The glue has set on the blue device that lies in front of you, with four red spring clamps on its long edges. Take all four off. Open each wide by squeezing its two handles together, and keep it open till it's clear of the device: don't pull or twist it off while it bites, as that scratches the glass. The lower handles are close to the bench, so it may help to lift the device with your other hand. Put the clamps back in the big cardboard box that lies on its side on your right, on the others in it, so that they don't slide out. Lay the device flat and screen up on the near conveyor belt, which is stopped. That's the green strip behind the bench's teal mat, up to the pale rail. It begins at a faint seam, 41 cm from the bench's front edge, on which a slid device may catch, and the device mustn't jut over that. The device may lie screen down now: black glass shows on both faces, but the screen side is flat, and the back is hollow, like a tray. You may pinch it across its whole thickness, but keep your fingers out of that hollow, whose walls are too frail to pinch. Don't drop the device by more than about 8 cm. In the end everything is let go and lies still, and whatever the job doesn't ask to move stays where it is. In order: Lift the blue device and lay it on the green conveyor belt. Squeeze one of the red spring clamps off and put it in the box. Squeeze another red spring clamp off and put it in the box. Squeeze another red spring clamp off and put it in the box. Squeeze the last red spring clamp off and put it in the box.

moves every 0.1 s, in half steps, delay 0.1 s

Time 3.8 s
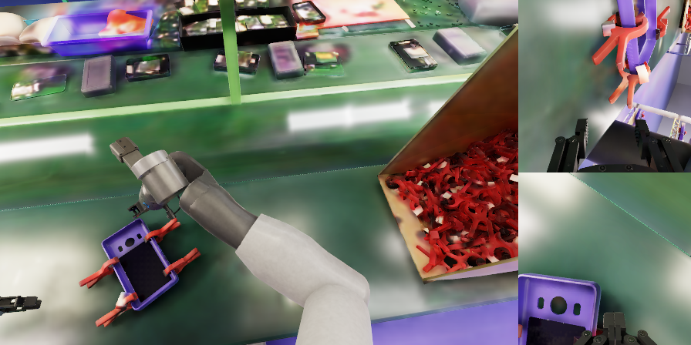C559 R429652310454587518568521570000e526605256 L381657257587547514546412507044e332592177

L496502498
hold
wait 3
R498522500
R494546500
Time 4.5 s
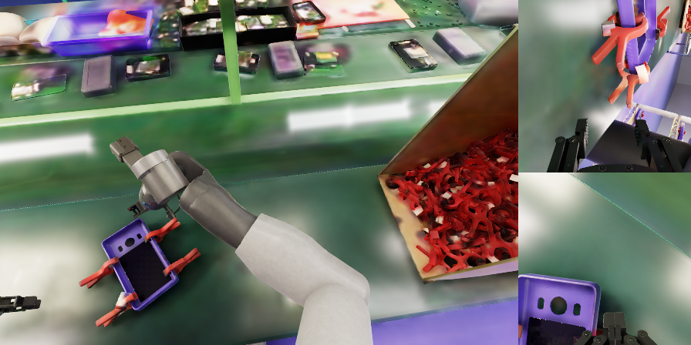C559 R429653311454587518568521570000e526605257 L381657257587547513547412507044e331590177

R494570494
R492580492500500500500e506488508
R482558482500498500500e500486514
R479534479500494496500
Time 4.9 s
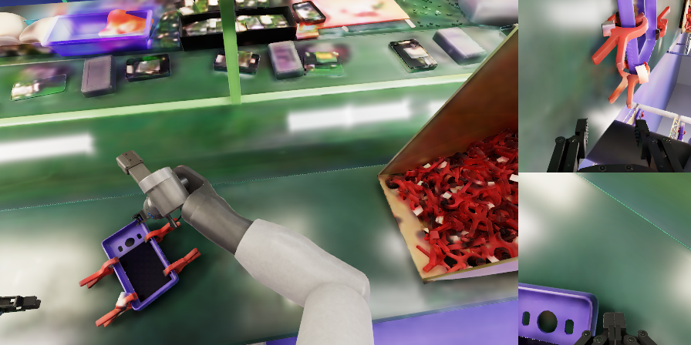C559 R427665310453586519568522570000e526604257 L381657257587547513547412507044e331590177

R459510477502484498500
R447502475504476500500
R445500471502470500500
R445502467502468498500e465462539
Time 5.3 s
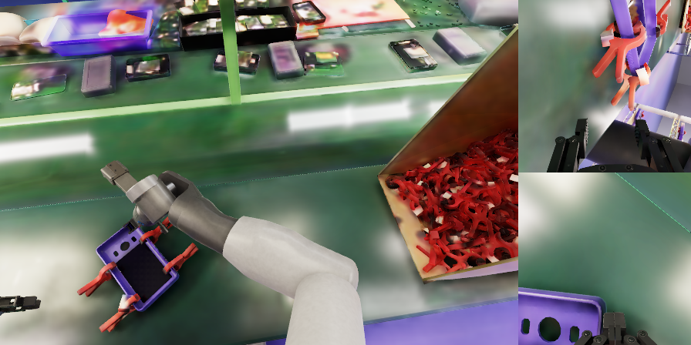C559 R418667306451586515559520578000e522602261 L381657257587547513547412507044e331590177

R449502463504468498500e465460539
R451502459504468498500
R455504455504468498500
R455502451504466498500
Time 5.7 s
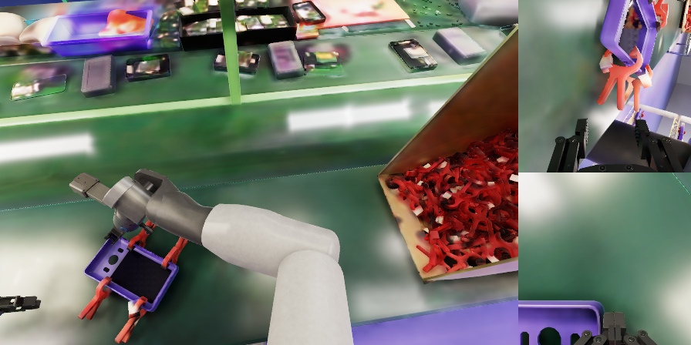C559 R408667298450586506540517590000e515595267 L381657257587547513547412507044e331590177

R459502447502466498500
R461502445502466498500
R469502445504468500500
R473502445504470500500
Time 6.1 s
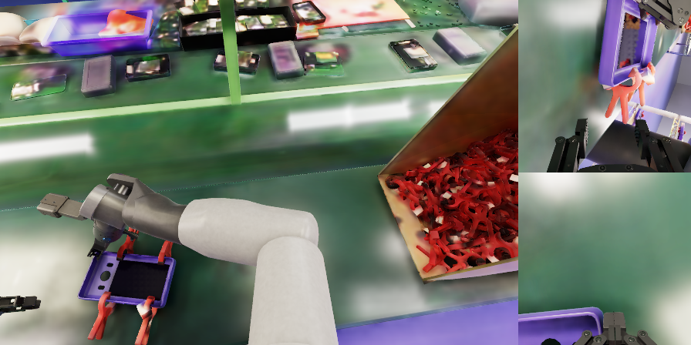C559 R400667288450586496518515597000e508591271 L381657257587547513547412507044e331590177

R479502445502472500500
R479502441502472500500
R491474474502484502500
R494444500500492506500
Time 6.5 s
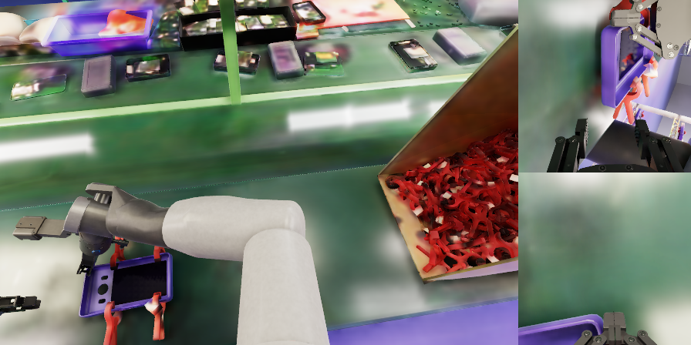C559 R396667279451586489500513599000e505588273 L381657257587547513547412507044e331590177

R519422534502504512500
R541416551504512518500
R579430560503522524500
R601442561505526528500
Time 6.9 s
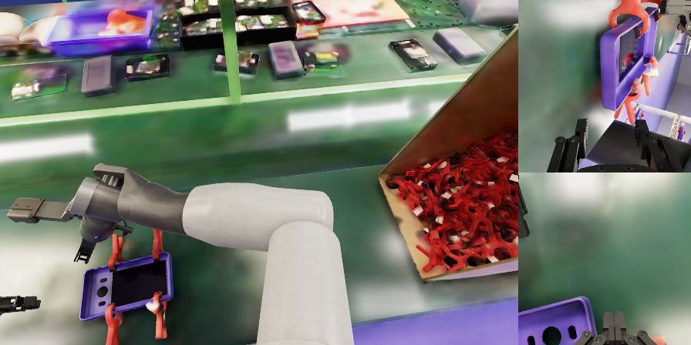C559 R401653286442581492503512599000e516584273 L381657257587547513547412507044e331590177

R619456559505530528500
R615454555505528528500
R611456553503526528500
R607458553503526526500e600496421
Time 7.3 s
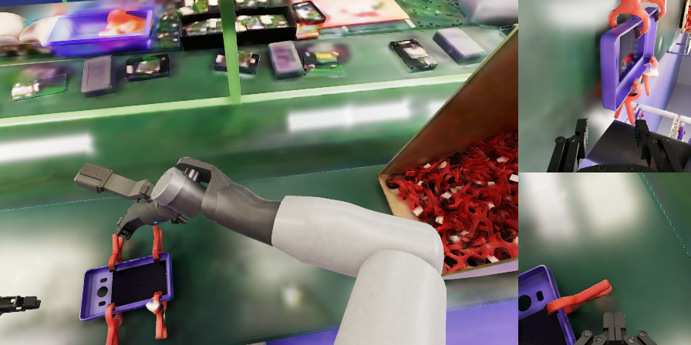C559 R423643299427567509521510597000e543583263 L381657257587547513547412507044e331590177

R583472538504520518500e570500436
R557482525502514512500
R524490509500506508500
R508496502
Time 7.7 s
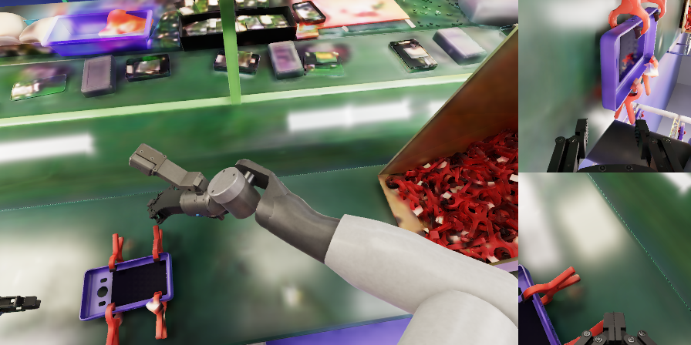C559 R438637306421558520532511594000e557582252 L381657257587547513547412507044e331590177

hold
hold
hold
R520496499510502500540 L518512504500498500500
R540494501520504501540 L536522511500494502500
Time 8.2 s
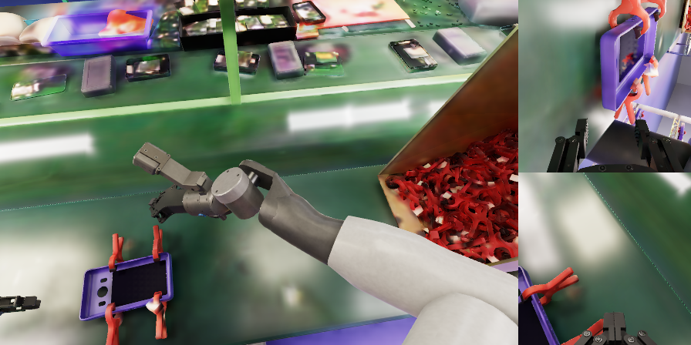C559 R439637306420557521532510594004e558581250 L381657257587548514547412507044e332591177

R566492504530506501540 L556526513500492500500
R580490500538506501527 L562528518500492500500e522532495
R588492498540508499515 L566530518500492500500e518524498
R586492496538508501506 L562532514500494504500
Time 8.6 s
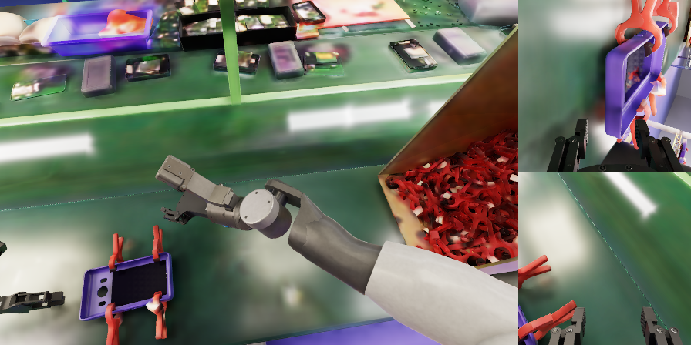C559 R452634308421548537536488592051e567576240 L391664260585549518548413511044e337598175

R584492498538508501500 L556516513
R586494500538508501500 L548504511500498498500
R586494498536508501500 L536500511e492494512
R588494500536508501500 L534500511e482484518
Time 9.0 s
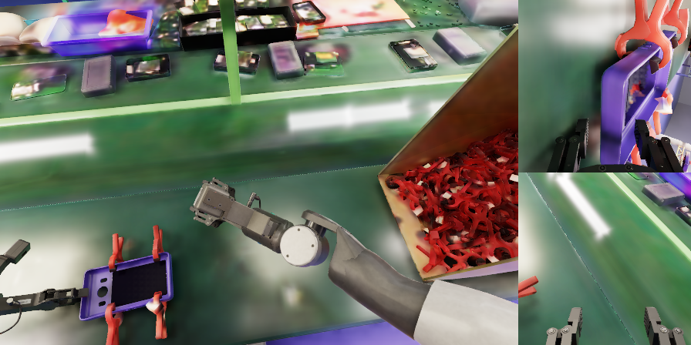C559 R469630309422533554541462583055e574569229 L401667262584549521548413512043e341604175

R590496502538508499500 L526496505502502498500
R590496502538510499500 L528488505504502492500
R590498502538510501500 L520470507507500478500
R590496502536508501500 L514452506509500466500e480480519
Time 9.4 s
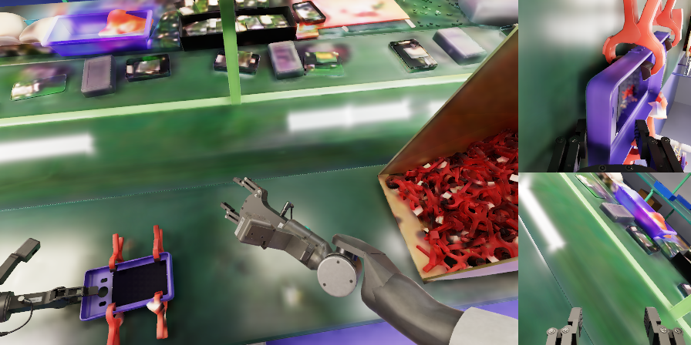C559 R486626309425514565546441566055e576564223 L406666263587545521544411511043e339602177

R574500502528506499500 L506458506507498470500e475476523
R560500504522506499500 L500470502505500476500
R530502501512504500500 L502482502504500486500
R510506500 L500494504
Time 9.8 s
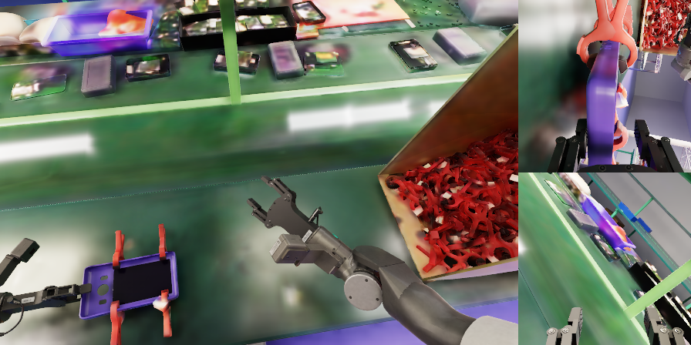C559 R499625310428500570549429551055e576564222 L408658263594527523526404507043e337599180

R500504498 L502496504
L502496504
L502496504
L500496504
hold
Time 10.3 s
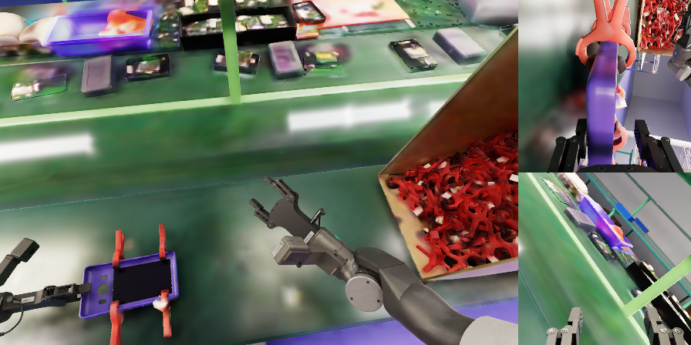C559 R500626310429500570549429550055e576564222 L408658263594526523525403506043e337600180

hold
hold
hold
L500500500500500500460
L500500500500500500460
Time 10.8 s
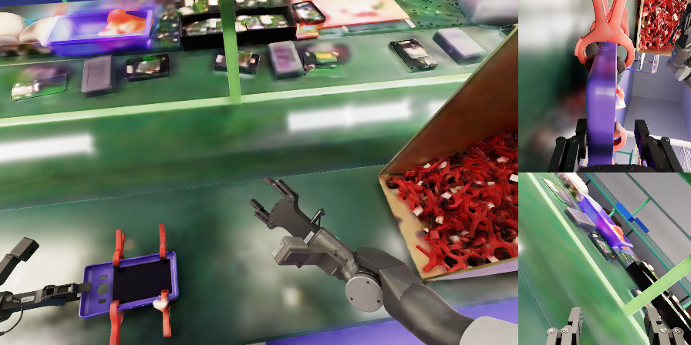C559 R500626310429500570549429550055e576564222 L408658264594526524525403506037e337600180

L500500500500500500470
L500500500500500500479
L500500500500500500479
L500500500500500500479
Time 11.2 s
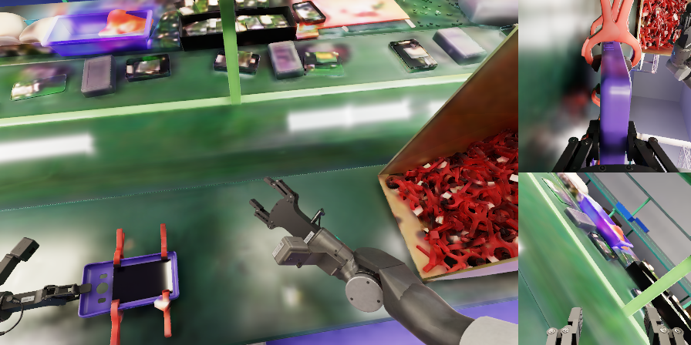C559 R500626310429500570549429550055e576564222 L408658264594526524525403506022e337600180

R482498514 L502478502
R463494525498502498500 L504456506498500502490
R455488533 L529448541496492510490
R457484531 L554448575496484516490e500502518
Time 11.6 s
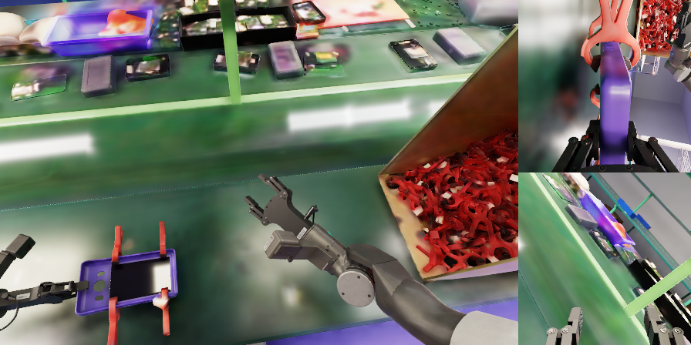C559 R496626313429502571549429551055e576566223 L408654266592529525528404509022e336599180

R474490519 L572442594496482516490e503514538
R490492508 L574442598496484518490
L576442598496484518490
L577436600496482516490
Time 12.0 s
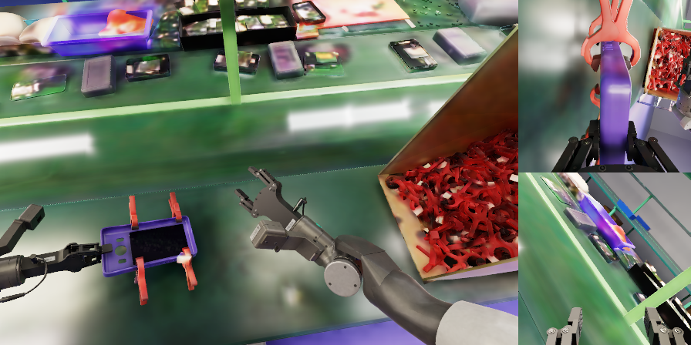C559 R491625316429501571549429551055e575568225 L420646285583544535539410520022e338602188

L577434600496482514490
L579432600496482514490
L577430600496482514490e587544614
L577428602496484512490e603536619
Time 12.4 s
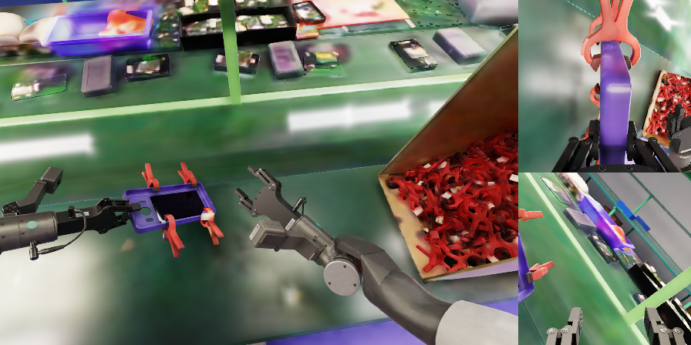C559 R491625316429501571549429551055e575568225 L433636305570557543547418532022e348610207

L577430602494482510490
L573432604492480512490
L574434598492482512490
L572436596494484512490
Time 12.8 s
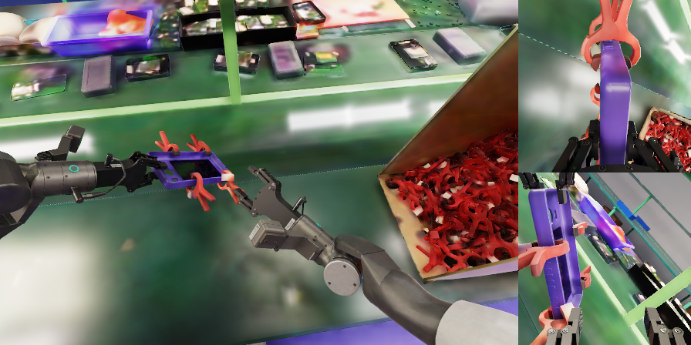C559 R491625316429501571549429551055e575568225 L447625325558566548549425544022e367612230

L554448573496488510490
L539462551498490506490
L517482526498494504490
L508492508e498484514
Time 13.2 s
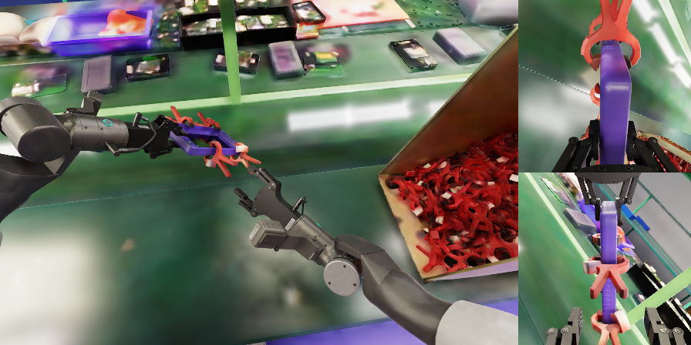C559 R491624316429501571549429551055e575568225 L457617338549571550549430551022e380603245

Le490492506
L498496502
L498496502
hold
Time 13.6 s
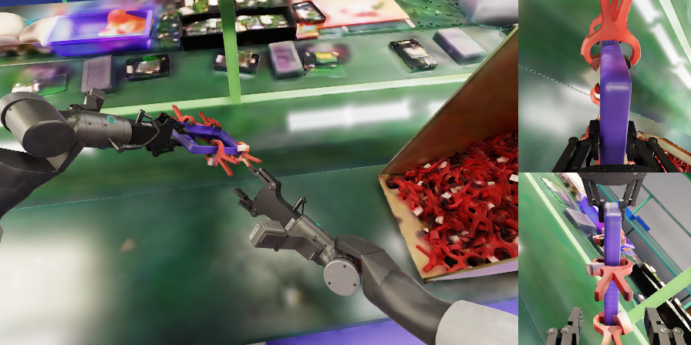C559 R491624316429501571549429551055e575568225 L457617338549572550550430552022e380602247

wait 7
R492502512
R483502524498502500500
R471502537500502502500
R465502545
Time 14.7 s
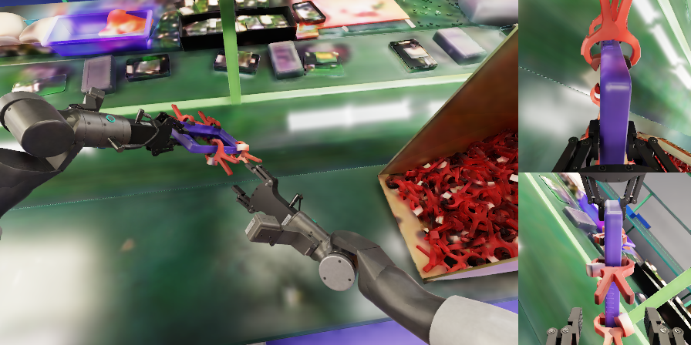C559 R489625319430502571550430551055e574570227 L457617338549571550550430551022e380602247

R469502539
R475500529
R488500516
R496500506
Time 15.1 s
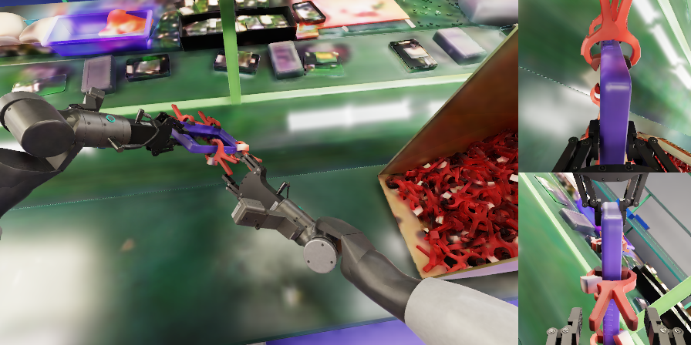C559 R483625325430501571550430550055e572574231 L457617338549571550550430551022e380602247

hold
hold
hold
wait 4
R498500500500500502460
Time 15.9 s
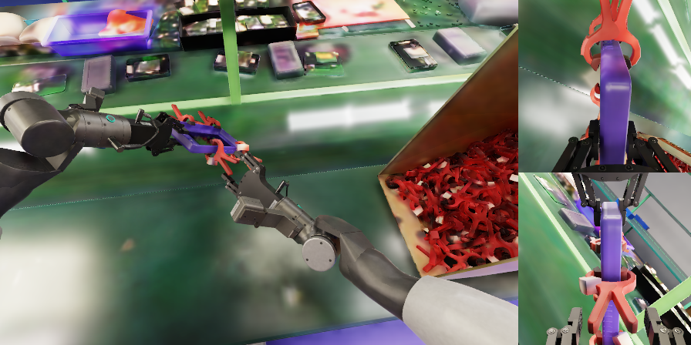C559 R483625326430501571550430550055e571575231 L457617338549571550550430551022e380602247

R498500500500500502460
R500500500500500500460
R502500498500500500474
R502500498500500500482
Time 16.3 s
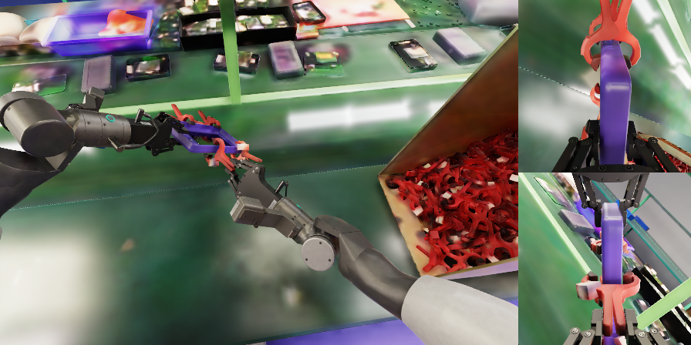C559 R483625326430501571550430550018e571575232 L457616338549571550550430551022e380602247

R500500500500500500482
R500500500500500500482
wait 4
R516500482
R533500465
R567502450498510504490
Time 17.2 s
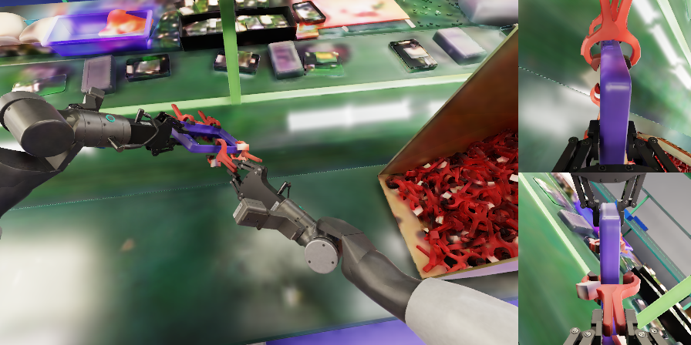C559 R485625324430500571551430550018e572573230 L457616338549571550550430551022e380602247

R589502444498520510490
R611506459497542520490
R623506475497558528490
R625510481495564532490
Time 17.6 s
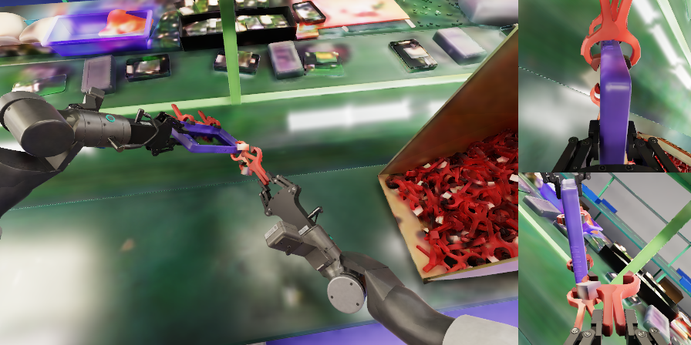C559 R506624317448493585568436536018e575567223 L457616338549571550550430551022e380602247

R626510483495564532490
R622508483495564532490
R620506483497564532490
R622502485499564532490
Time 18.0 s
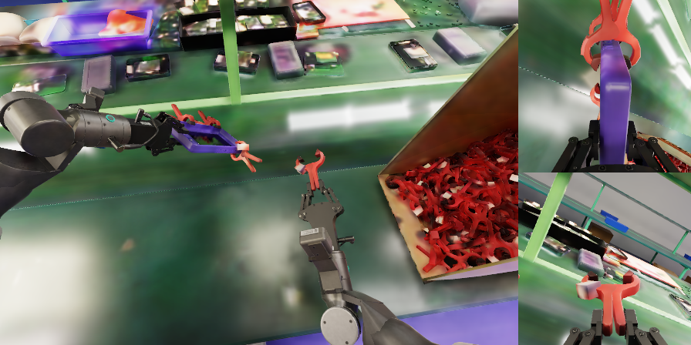C559 R534624314497488599590456497018e576569221 L457616338549571550550430551022e380602247

R626500489499564532490
R660496492501576536490e494562404
R700494489501588538490e486568402
R730490490503594538490e482566414
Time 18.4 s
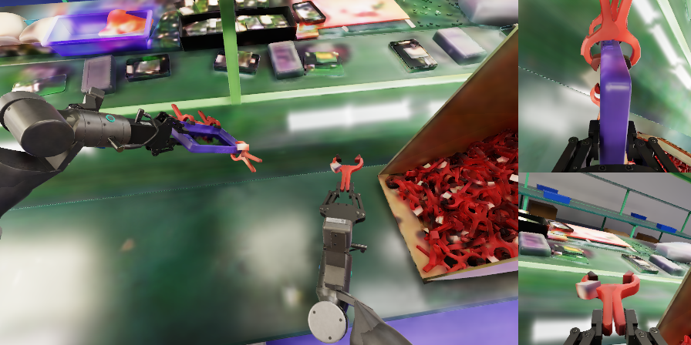C559 R550625314530491595591471469018e575575215 L457616338549571550550430551022e380602247

R746486490505594536490e478564433
R732482498509582526490e473564459
R680476513512558514490
R645482526510542510490
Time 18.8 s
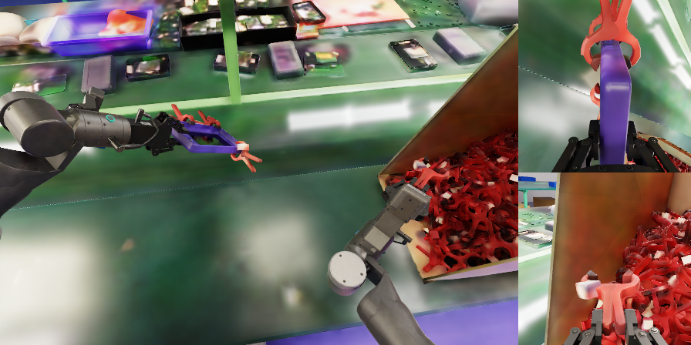C559 R591624313576499565565489425018e571587206 L457616338549571550550430551022e380602247

R643478530510538506490e461566527
R641480530510536504490e453572541
R641488524510538506490
R596514518508526504490
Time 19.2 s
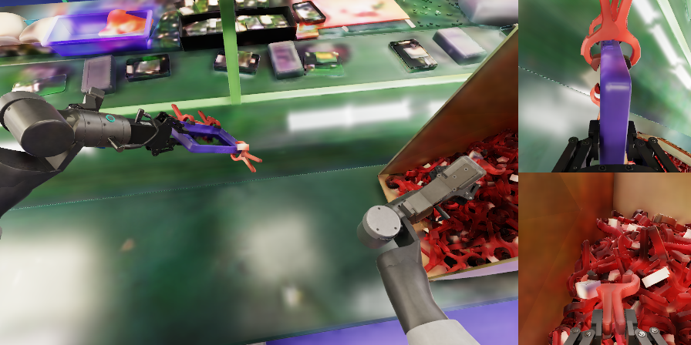C559 R619621319590500543543497410018e564599212 L457616338549571550550430551022e380602247

R548548511504514502490
R510574502e453544527
R498570500e456542519
R496564498
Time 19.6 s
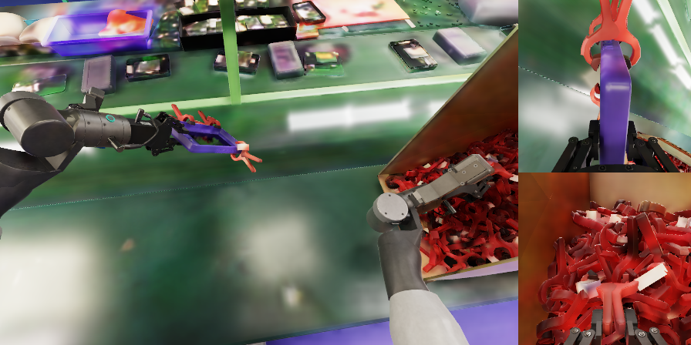C559 R628629321594499535535499406019e556605221 L457616338549571550550430551022e380602247

R496562496
R496538498
R498518498
R500504500
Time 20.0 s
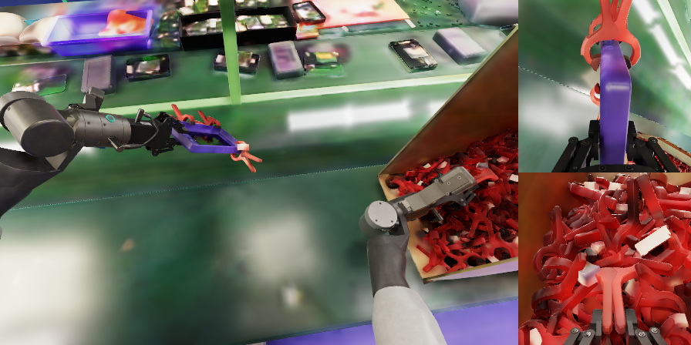C559 R628638321594500535535500406018e552609224 L457616338549571550550430551022e380602247

hold
hold
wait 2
R500502500500500500540
R500502500500500500540
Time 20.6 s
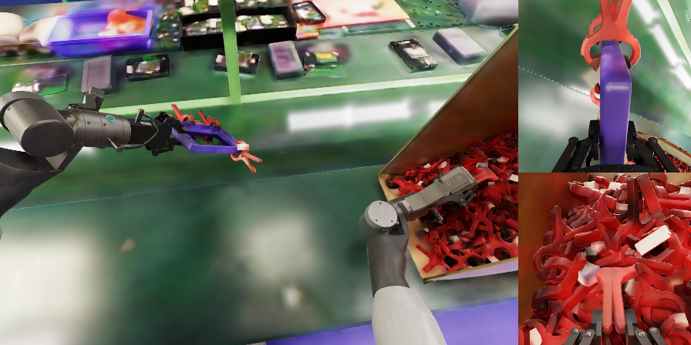C559 R628638321594500535535500406021e552609224 L457616338549571550550430551022e380602247

R500500500500500500540
R498498502500500500526
R500498502500500500512
hold
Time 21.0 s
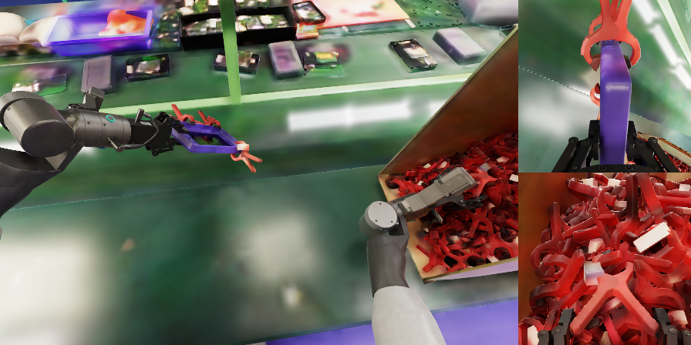C559 R628638321594500534534499406070e552609224 L457616338549571550550430551022e380602247

hold
hold
hold
R480484493
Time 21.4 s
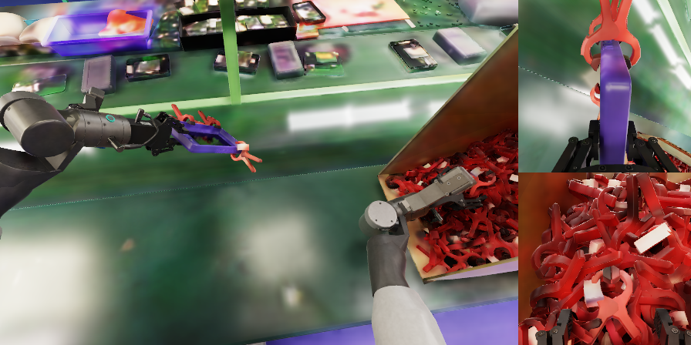C559 R628638321594500534534499406072e552609223 L457616338549571550550430551022e380602247

R460468485
R418462480498488500500
R387464475496478498500
R355484474490462498500e499508392
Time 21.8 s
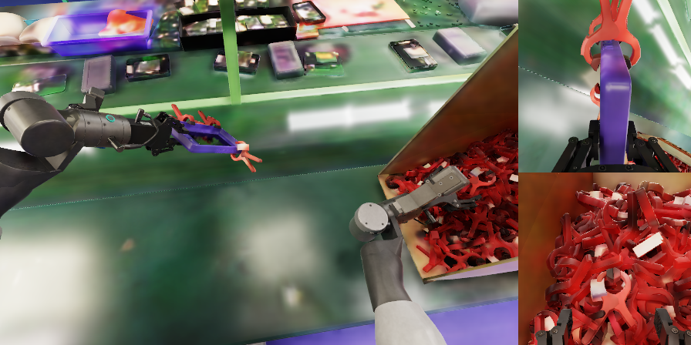C559 R616633318592501538538498408072e554608215 L457616338549571550550430551022e380602247

R339498476486452498500e487508386
R337514476486446494500
R336510488490438486500
R344518500493432480500e518464440
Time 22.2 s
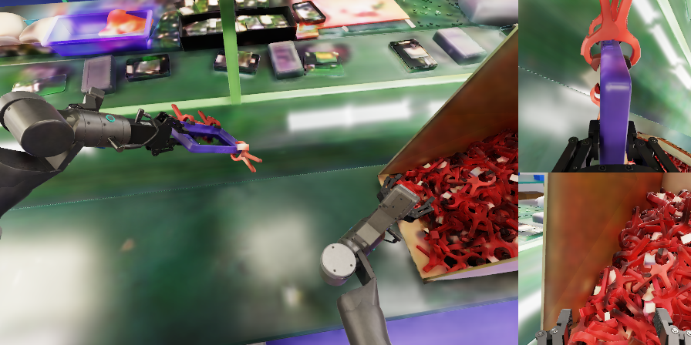C559 R584632314574500568567488427072e556607196 L457616338549571550550430551022e380602247

R352520508493430474500e519466460
R370524511495432472500
R378522517499432470500
R389524521501432468500
